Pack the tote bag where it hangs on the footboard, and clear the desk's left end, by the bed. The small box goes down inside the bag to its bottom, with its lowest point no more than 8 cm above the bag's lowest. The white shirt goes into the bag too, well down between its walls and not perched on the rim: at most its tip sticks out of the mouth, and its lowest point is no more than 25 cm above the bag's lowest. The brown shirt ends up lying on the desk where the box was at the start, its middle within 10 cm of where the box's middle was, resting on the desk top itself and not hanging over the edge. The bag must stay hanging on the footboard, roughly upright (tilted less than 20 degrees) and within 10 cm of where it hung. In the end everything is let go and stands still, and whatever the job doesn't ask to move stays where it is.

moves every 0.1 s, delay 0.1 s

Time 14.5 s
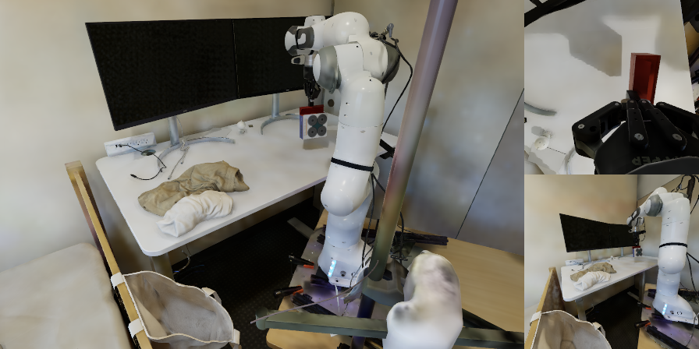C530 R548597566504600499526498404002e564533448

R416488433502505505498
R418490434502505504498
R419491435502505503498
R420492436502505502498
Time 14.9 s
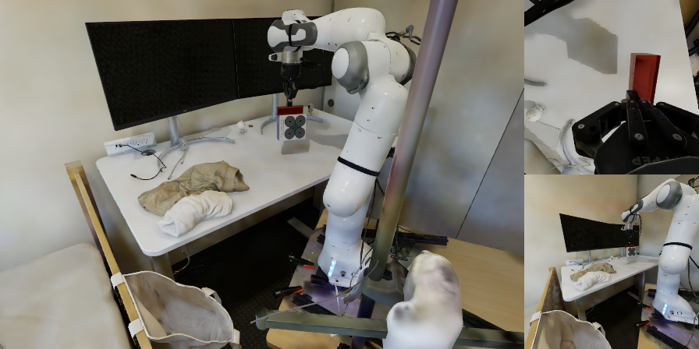C530 R523592548501600499521499402002e571532440

R421492437501506502498
R422491439501506501498
R422491440501506501498
R422491440501506502498
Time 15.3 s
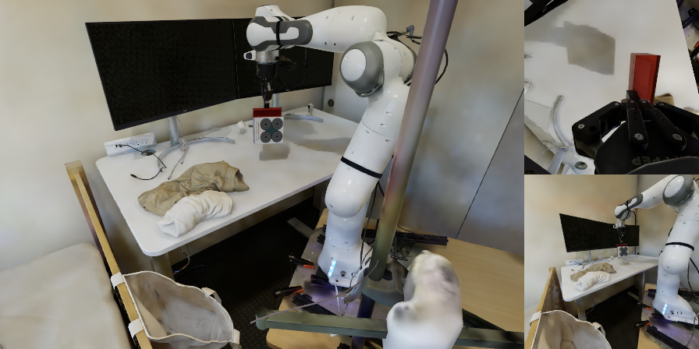C530 R499589531501600501516500401002e572531436

R422490439501506503498
R425490438500506503498
R428490439500507503498
R433491438499507502498
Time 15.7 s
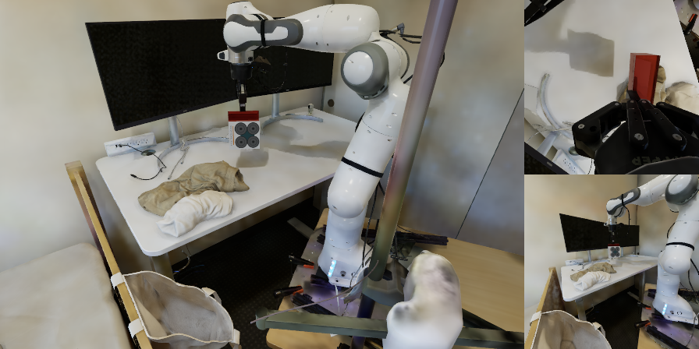C530 R477586512500600502510502401002e569531434

R436494437499507501498
R442497434499507501498
R445499432499507501498
R452501428499508501498
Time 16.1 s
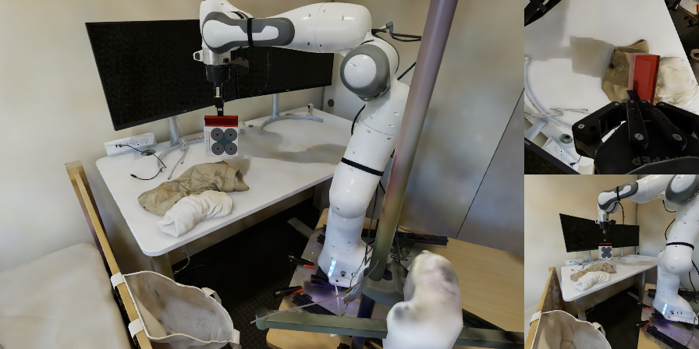C530 R460585493499600502504502400002e565531433

R457502426499508501498
R463505423499508501498
R467507421499508501498
R474511417499508502498
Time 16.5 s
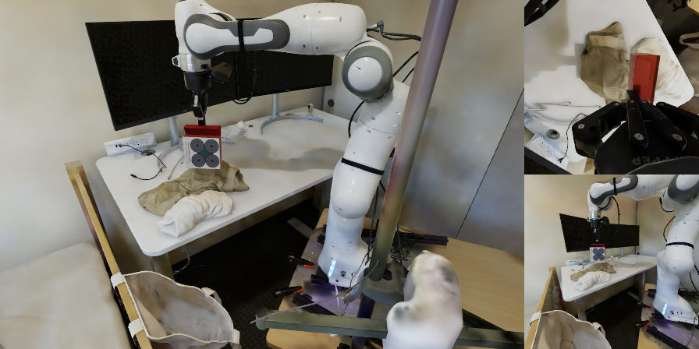C530 R449586470500600502497502400002e563531431

R479514415499508502498
R487518411500508502498
R492521409500508503498
R499523406500508503498
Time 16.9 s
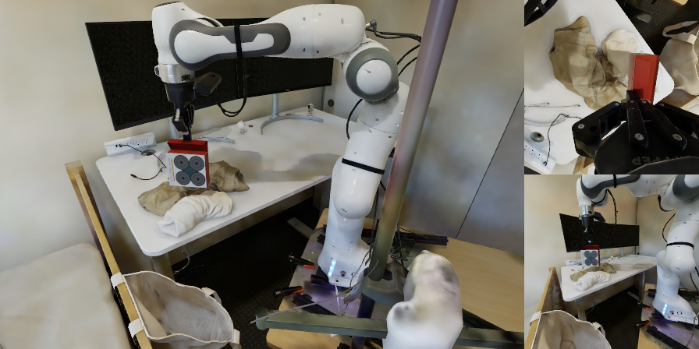C530 R444590445501600503490503401002e563531428

R505525405500508503498
R509525404500508504498
R511526404500509504498
R512526405499509504498
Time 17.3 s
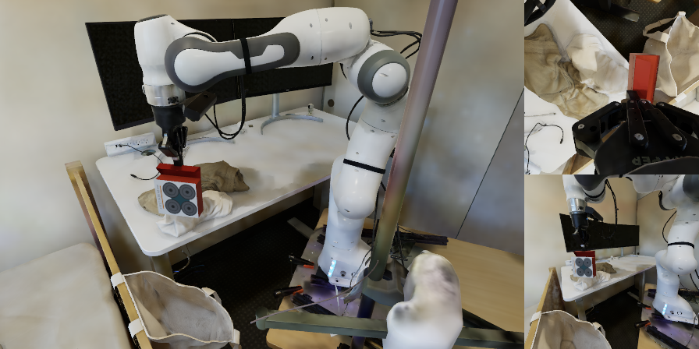C530 R445596416501600503483503402002e564531425

R512527405499509504498
R511526409499509503498
R510526412499508503498
R507524424499507502498
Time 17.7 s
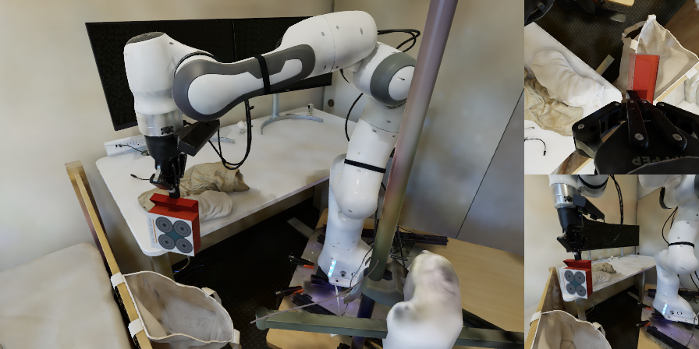C530 R449602388500600504475503403002e565531422

R505522435499507502498
R502518453499505502498
R499513467499504502498
R497507480499503502498
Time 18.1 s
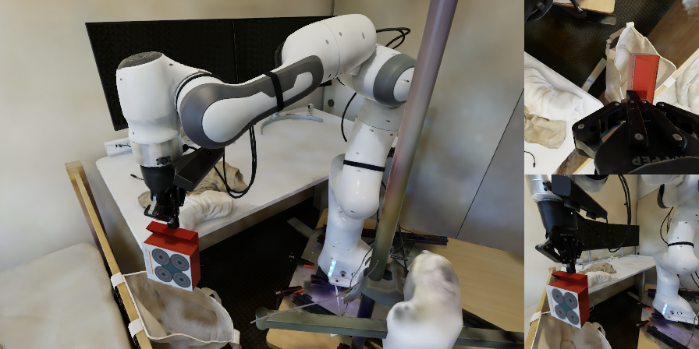C530 R452607372499600503471503404002e562532420

R496504488
R496502492
R497501493
R498501493
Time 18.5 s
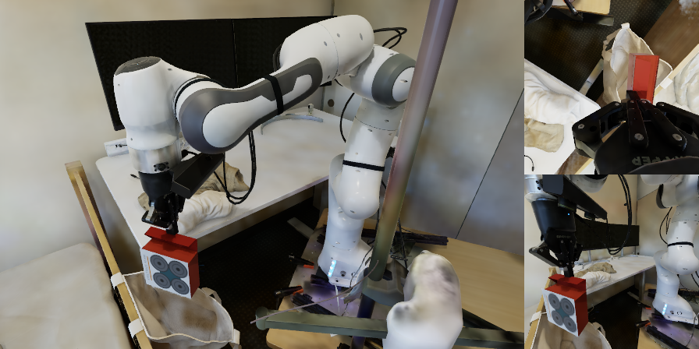C530 R452608371500600503469503405002e561532420

R498502494
R499502494
R499502496
R500502499
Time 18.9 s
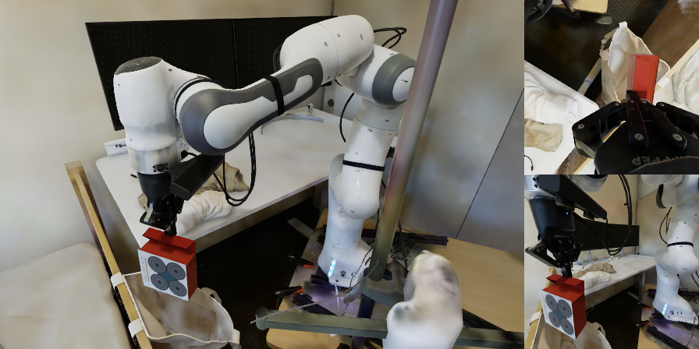C530 R451608369498600502469502405002e561532420

hold
R500501502
R501501502
R501501502
R501501502
R501501502
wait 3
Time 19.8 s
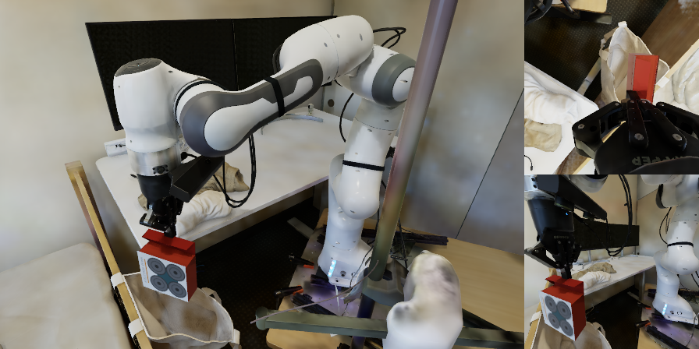C530 R451608369498600503469502405002e561532420

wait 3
R503511492
R505524484
R506525483
R505534485
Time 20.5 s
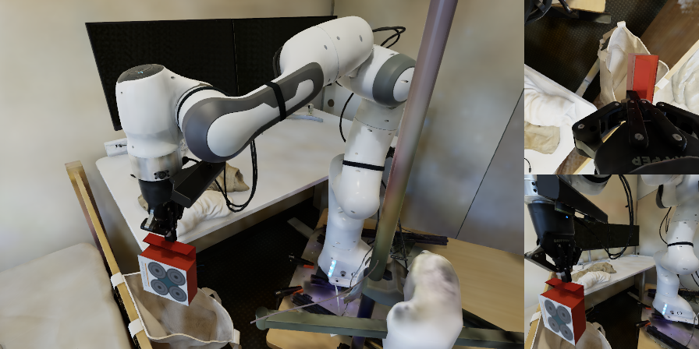C530 R452612366497600503469502405002e561532419

R503540490502500499498
R500537494
R499542496502500499498
R499544497502500500498
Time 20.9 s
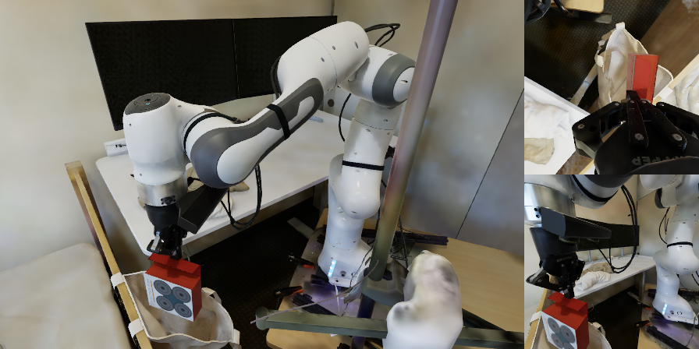C530 R454623365497600505469504405002e559532419

R499542498
R500544499503500500498
R500546499
R499542498502500500498
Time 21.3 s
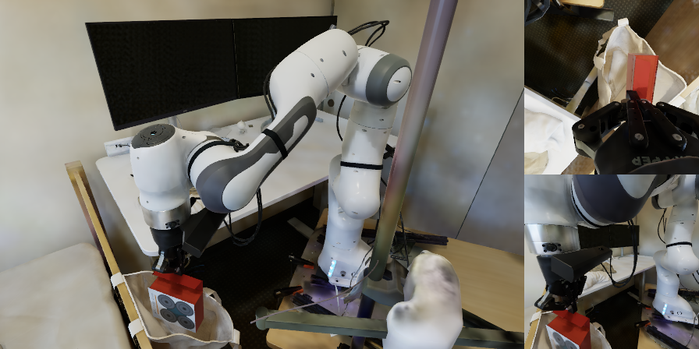C530 R453636365496600507469506405002e554533419

R499544498502500499498
R498545498503500500498
R498539498
R498541497503501500498
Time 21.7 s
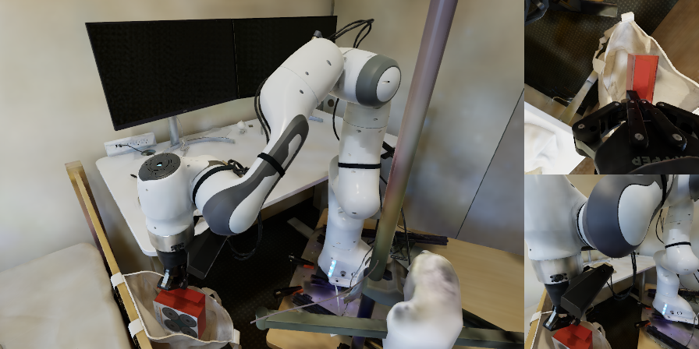C530 R453649366495599511469509405002e548534418

R498543497503501500498
R498535497
R498539496502501500498
R497542497503502500498
